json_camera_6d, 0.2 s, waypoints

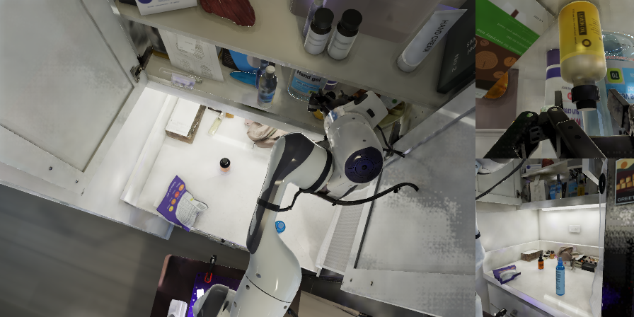R 246 -171 882, 6 -54 84, -100 -7 3, 50. Camera 1433, 0 -30 -95
{"arm": {"position": [0.246, -0.171, 0.882], "rotation": [-0.045, 0.837, 0.546, -0.997, -0.071, 0.028], "gripper": 0.050}}

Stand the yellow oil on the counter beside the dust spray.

{"arm": {"position": [0.246, -0.164, 0.880], "rotation": [-0.044, 0.841, 0.539, -0.997, -0.068, 0.024], "gripper": 0.050}}
